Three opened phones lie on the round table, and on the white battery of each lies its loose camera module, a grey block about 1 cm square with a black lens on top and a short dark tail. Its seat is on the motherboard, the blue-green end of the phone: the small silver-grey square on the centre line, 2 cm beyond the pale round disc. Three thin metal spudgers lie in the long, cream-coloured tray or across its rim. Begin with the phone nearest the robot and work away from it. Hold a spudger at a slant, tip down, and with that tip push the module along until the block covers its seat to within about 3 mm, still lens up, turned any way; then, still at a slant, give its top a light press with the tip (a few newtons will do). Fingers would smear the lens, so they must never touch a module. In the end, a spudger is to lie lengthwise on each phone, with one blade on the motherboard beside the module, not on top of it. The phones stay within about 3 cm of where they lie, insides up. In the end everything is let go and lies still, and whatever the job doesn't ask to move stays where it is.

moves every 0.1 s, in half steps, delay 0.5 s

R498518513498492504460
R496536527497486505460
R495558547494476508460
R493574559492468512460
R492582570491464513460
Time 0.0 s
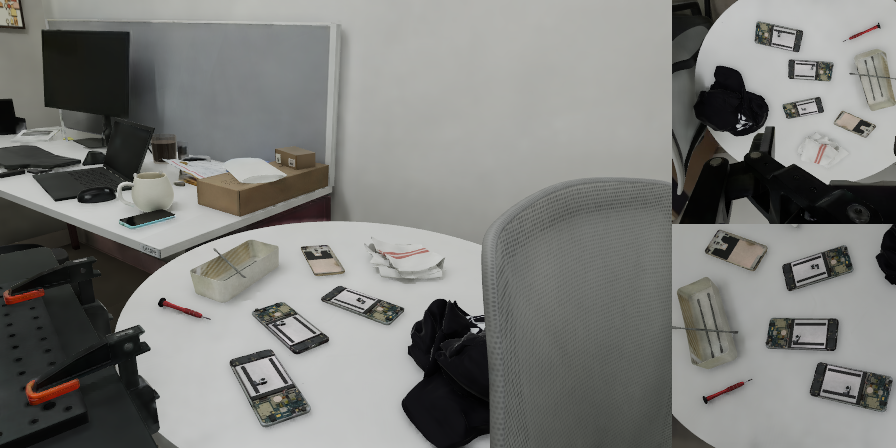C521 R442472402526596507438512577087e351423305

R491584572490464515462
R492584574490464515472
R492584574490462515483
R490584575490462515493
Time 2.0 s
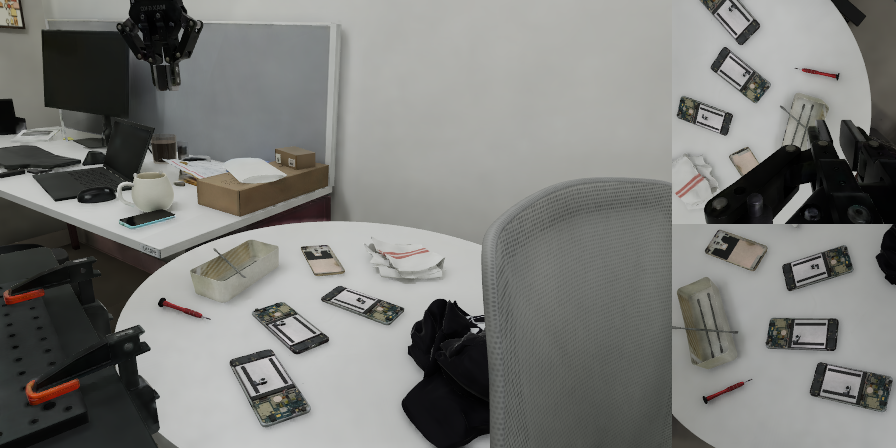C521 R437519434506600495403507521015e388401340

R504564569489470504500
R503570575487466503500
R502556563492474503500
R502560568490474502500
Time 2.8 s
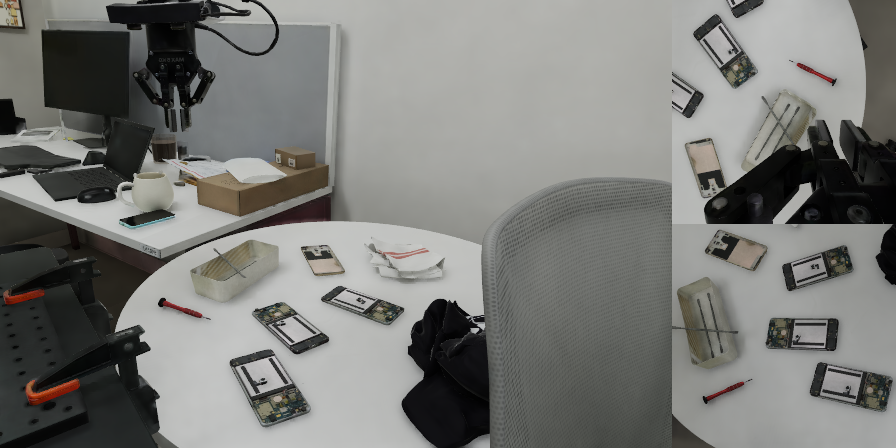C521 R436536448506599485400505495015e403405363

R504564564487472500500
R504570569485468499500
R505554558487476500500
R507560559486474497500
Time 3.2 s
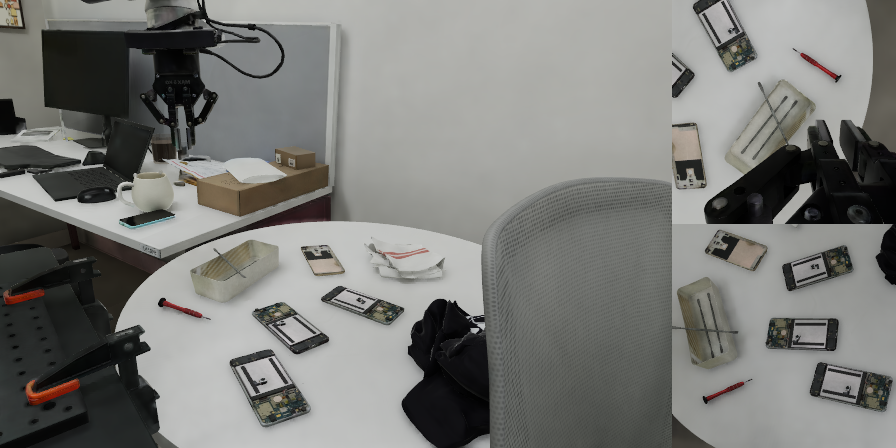C521 R435546455508598481402504481015e410410374

R510562561484472496500
R510564561485470495500
R510556556487474496500
R511552550487478496500
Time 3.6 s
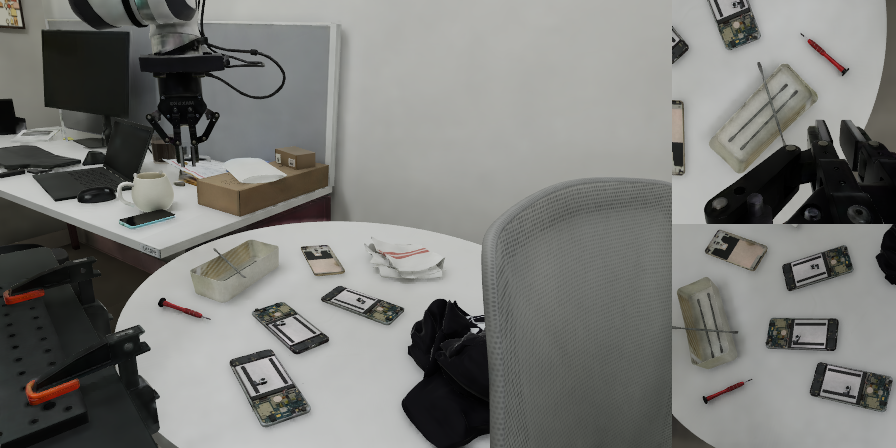C521 R434555462510597478405503469015e415417384

R515542543488482496500
R514534538489484495500
R514528534491484496500
R514520527491488496500
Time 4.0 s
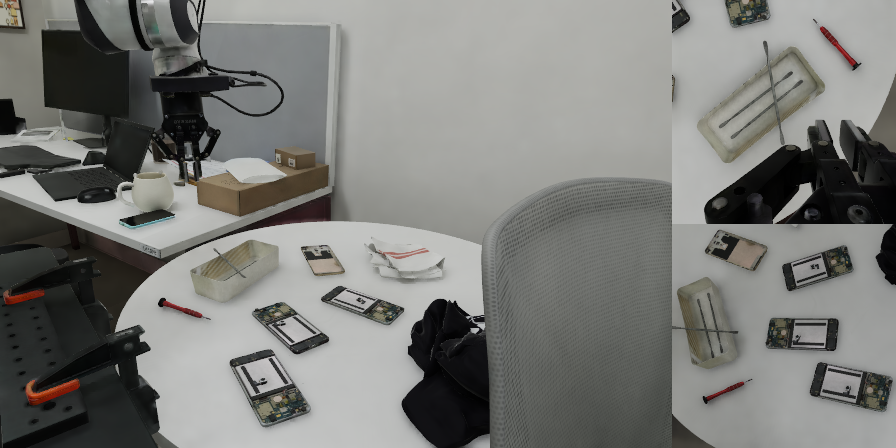C521 R433564469514596474410501457015e417425393

R514516522493488496500
R514512521494490495500
R515512519494490495500
R513510518494492495500
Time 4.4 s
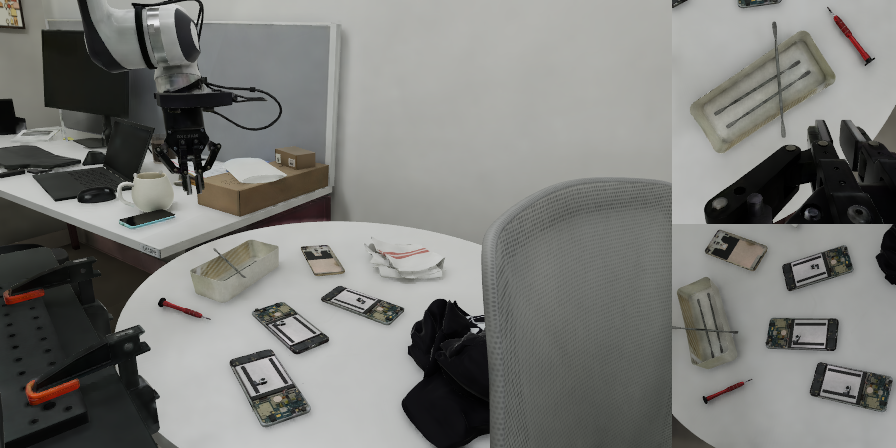C521 R433571473516595472413500450015e418432400

R513508515494492495500
R513508513496492496500
R513504513496494496500
R514502512496494496500
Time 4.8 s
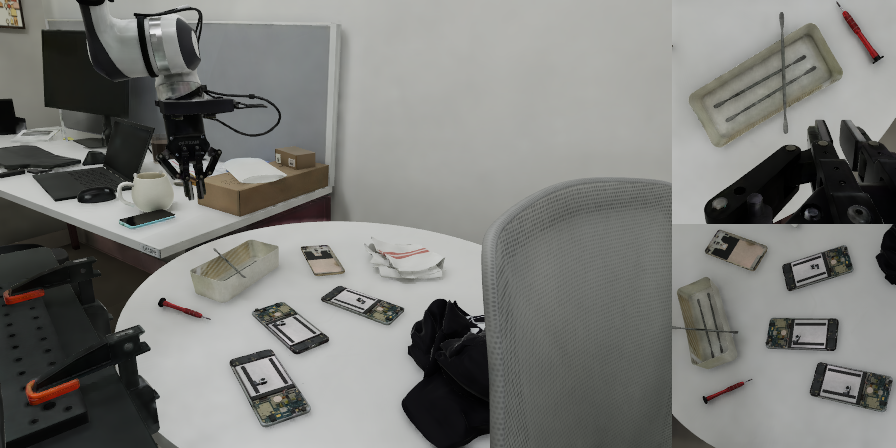C521 R433574475518594471416500446015e418436403

R513498511496496496500
R513496509496496496500
R513496509497496496500
R513496509497496496500
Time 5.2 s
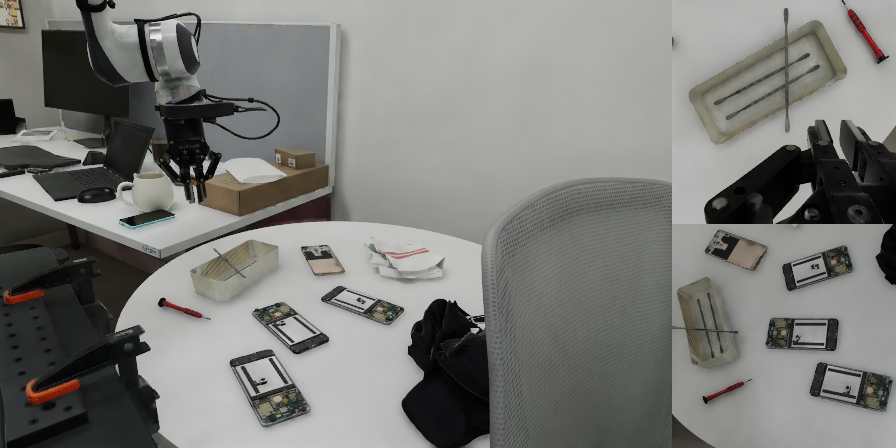C521 R432576476519594470417500444015e418438404

R510496507
R506498505
R503500504
hold
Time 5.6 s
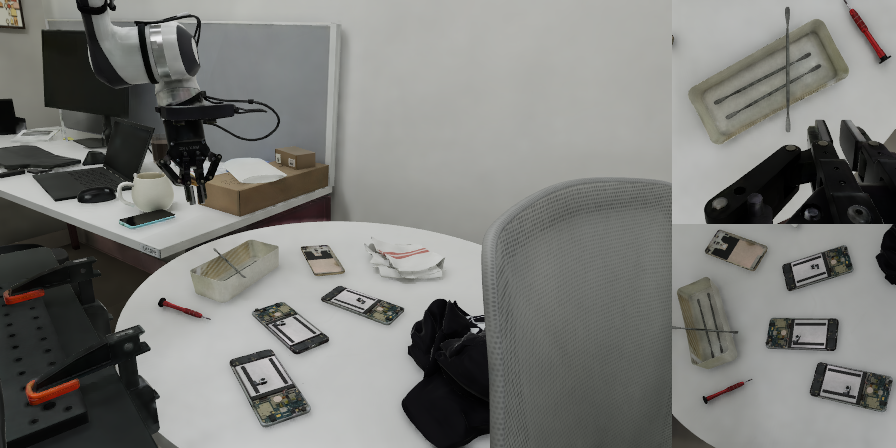C521 R433577476520593470417500444015e418438405

hold
hold
hold
hold
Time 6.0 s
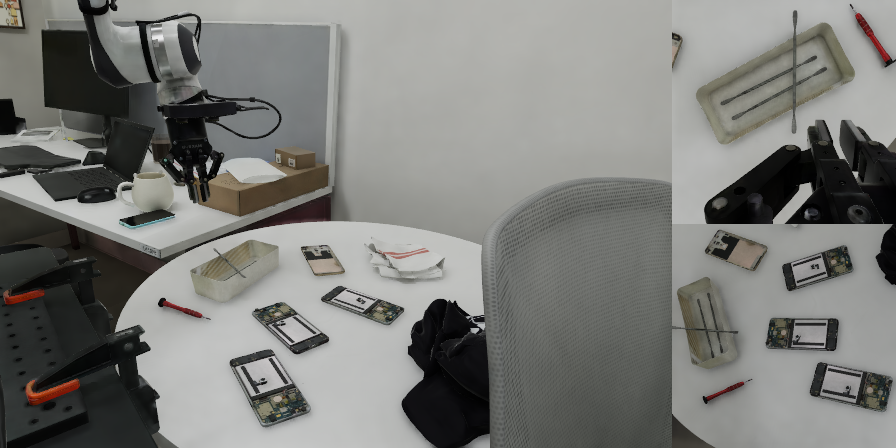C521 R434576477522593470418500443015e418439405

R510508489
R521516479
R538532463
R550544449
R546548447
R548552443
R546552443504500504500
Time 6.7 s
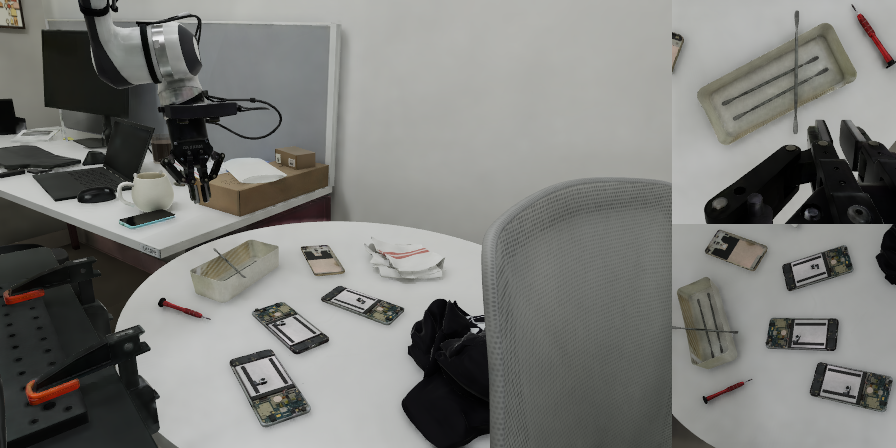C521 R435577477522593469418500442015e418439405

R539546448504500504500
R536554451504500504500
R530558457506500505500
R526558461506500505500
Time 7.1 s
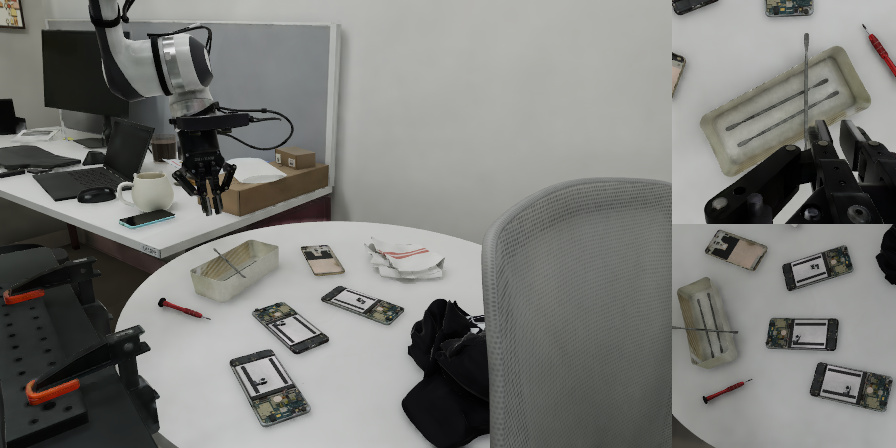C521 R443582471523592467418500443015e420441405

R514546471506500505500
R504542482504500504500
R495538491505500503500
R493536496507500504500
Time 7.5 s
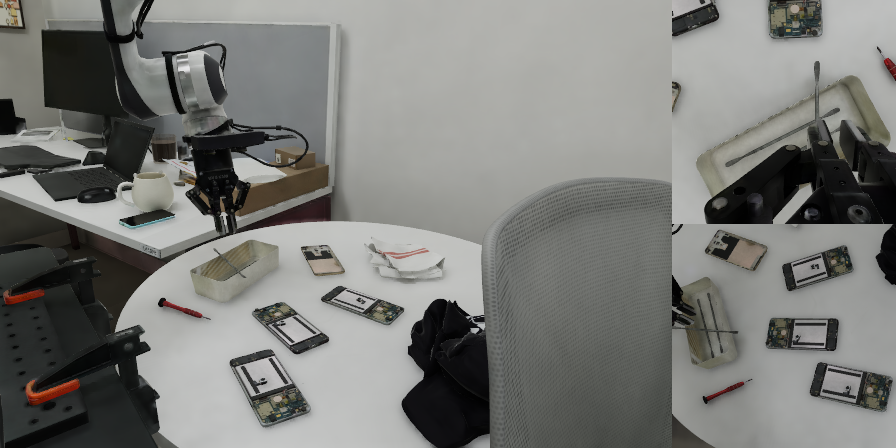C521 R451589464523591467418500443015e424443405

R494534499507500504500
R495532502505502503500
R496528504506502501500
R496528509506502501500
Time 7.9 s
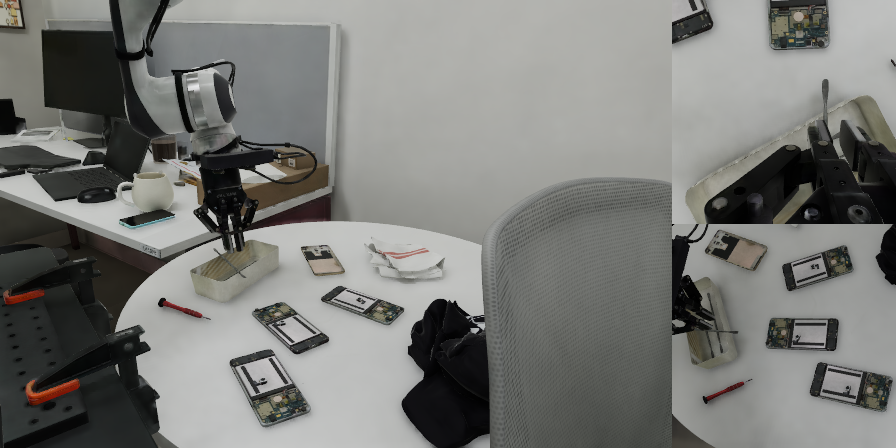C521 R455596460523591466418499443015e427446406

R496522509506502501500
R496520509506504501500
R496518509506504501500
R496516509507504499500
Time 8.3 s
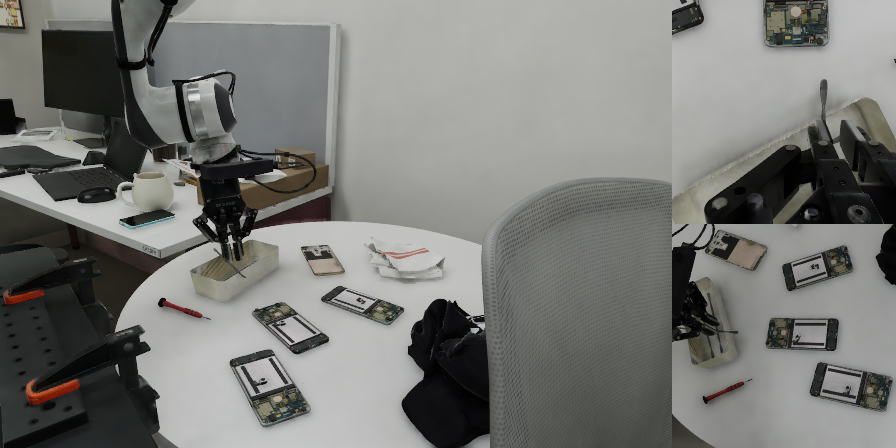C521 R454600458522592467419498442015e427448406

R496514509507502499500
R494512508507502499500
R494508508506504501500
R494508508506504501500
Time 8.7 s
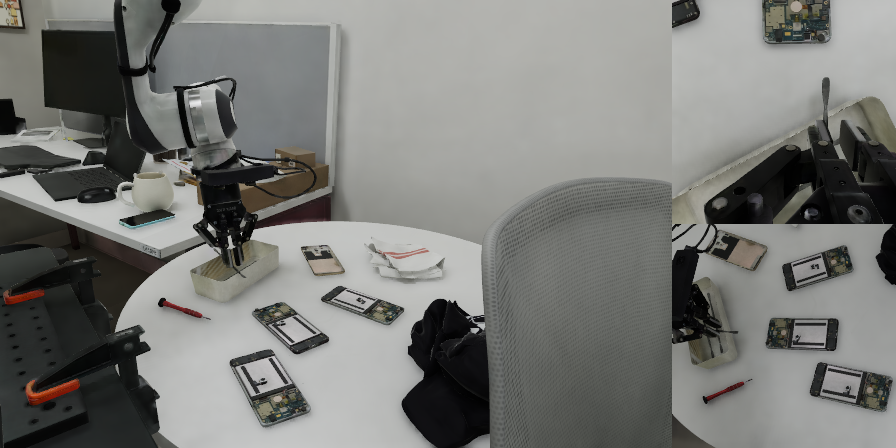C521 R454603458522592466419498442015e428450407

R494506508506504501500
R494506508506504501500
R495506506506504501500
R496504503504504500500
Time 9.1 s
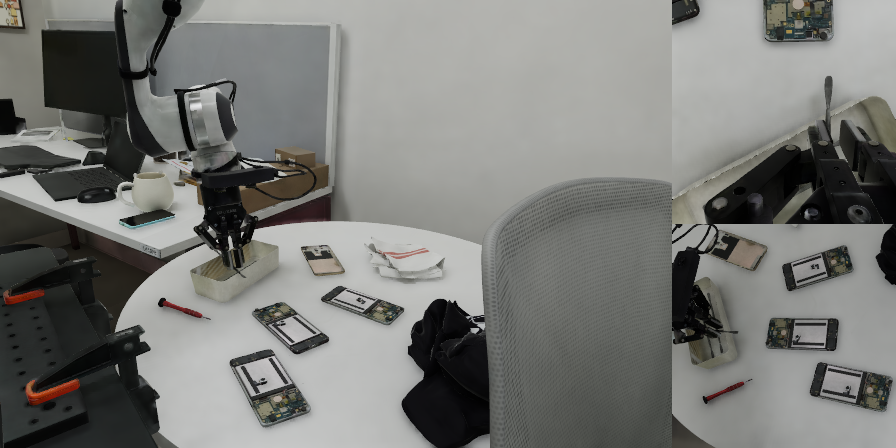C521 R454604458522592467419498441015e428451408

hold
hold
R497498496
R497498496
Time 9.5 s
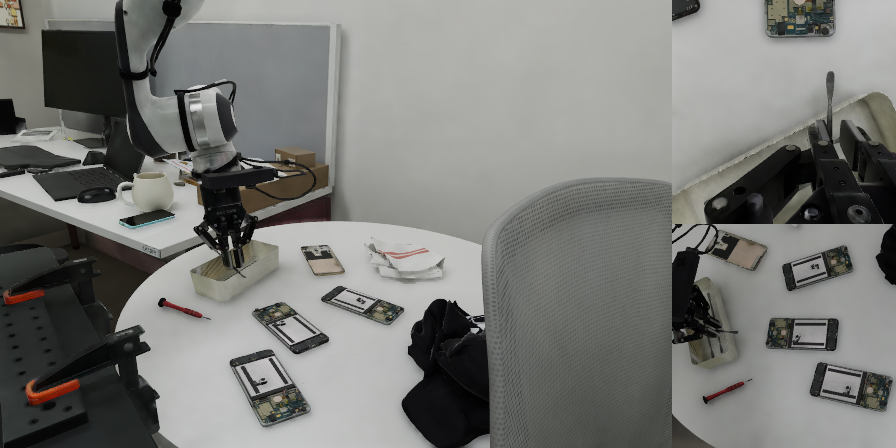C521 R454604459522592468419499441015e428452408

R498498495
R498498495
R498498495
R500498496
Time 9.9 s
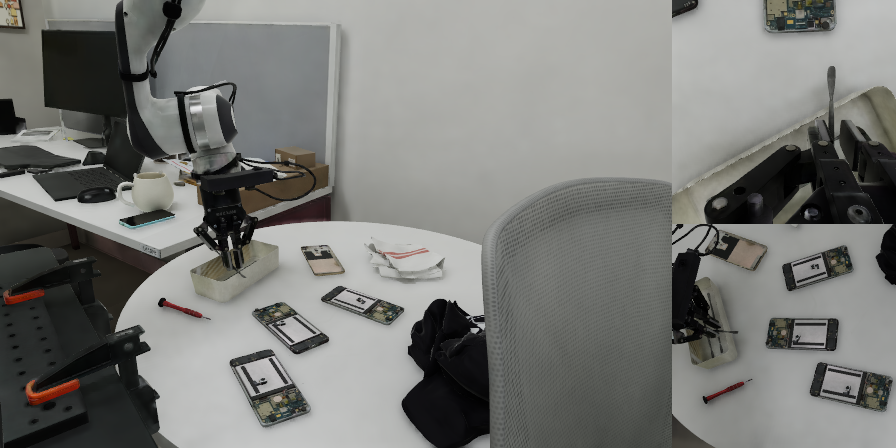C521 R454605460521593469418500443015e428452408

R499496497
R501496498
R501496498
R501496498
R501496498
R501496498
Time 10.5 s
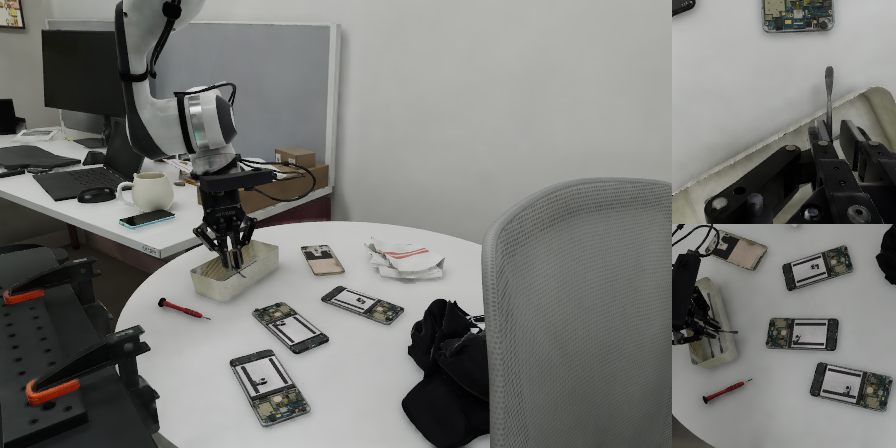C521 R454605460521593469418500443015e428452408

R500496500
R500496500
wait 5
R500500500500500500484
R500500500500500500484
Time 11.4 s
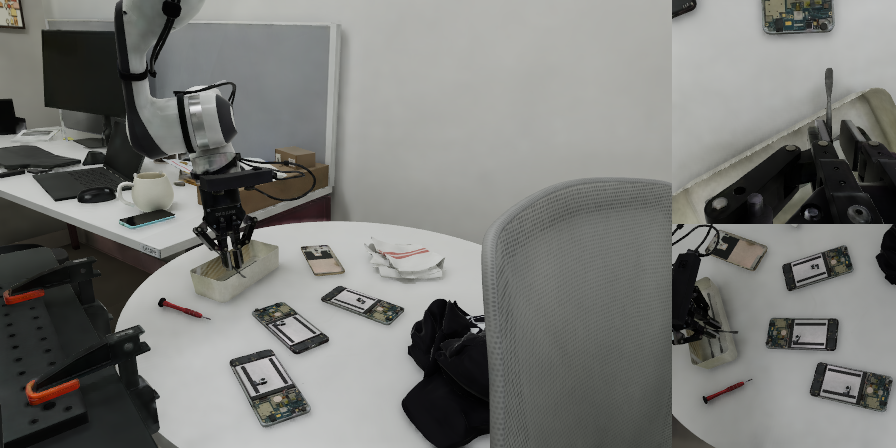C521 R454605459521593469418500443015e428451408

R500500500500500500488
R500500500500500500495
hold
hold
hold
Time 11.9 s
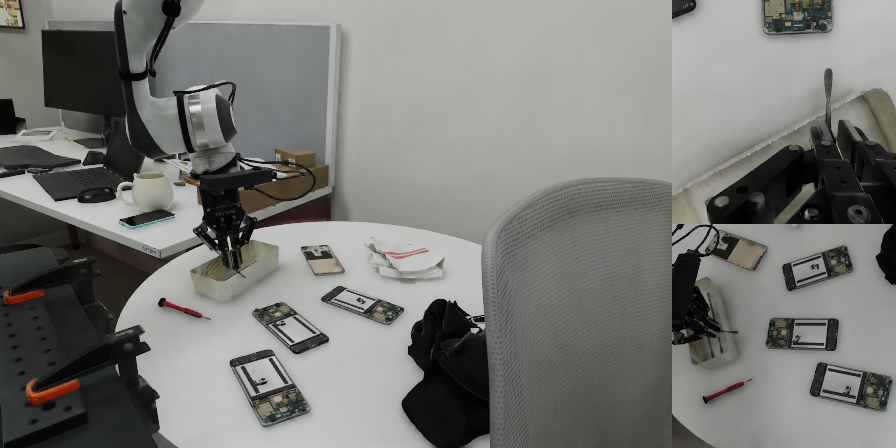C521 R454605459521593469418500443008e428451408

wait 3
R500484500
R500468500
R504446484504500500496
R508426466509498500496
R513434437511498501496
R518446413512498504496
R519460398512498504496
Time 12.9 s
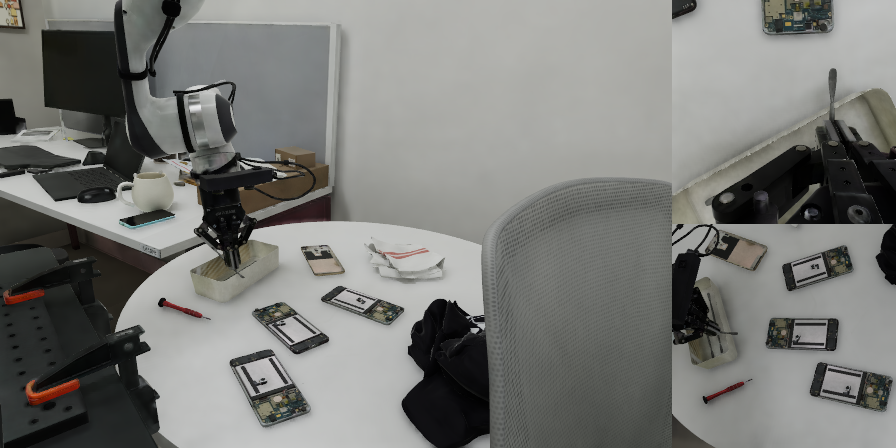C521 R454604460522593469418500443004e428450407

R512474421507500504496
R510482420509500504496
R511488423511500505496
R516490414514500507496
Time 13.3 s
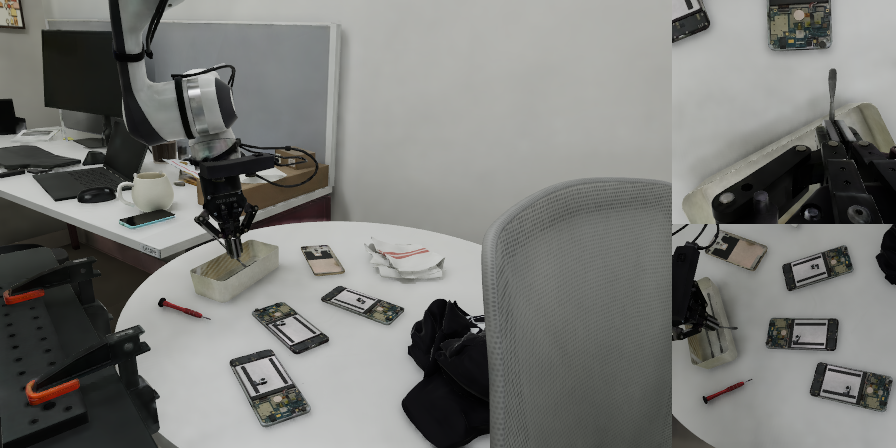C521 R456596456522594473419503442004e428443403

R513492433511500505496
R517490430513500509496
R519490429514500512496
R522492419518500513496
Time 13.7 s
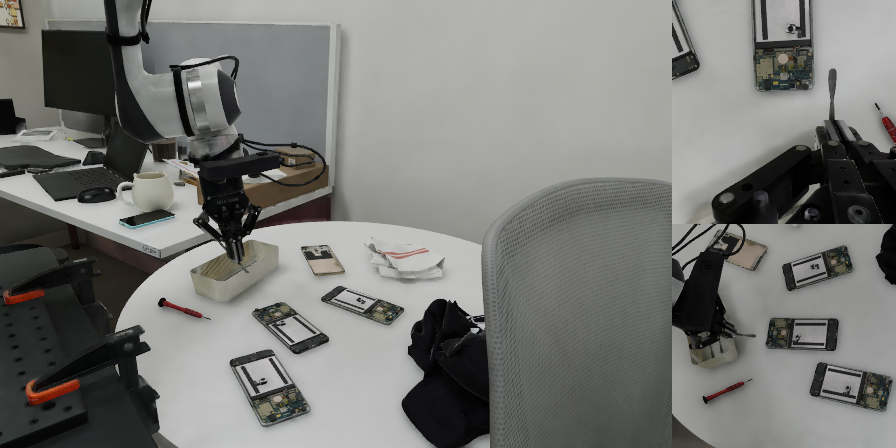C521 R459593444520595478419504442004e430435396

R521492435513498511496
R523494431515496514496
R523496431517494515496
R527498422522494518496
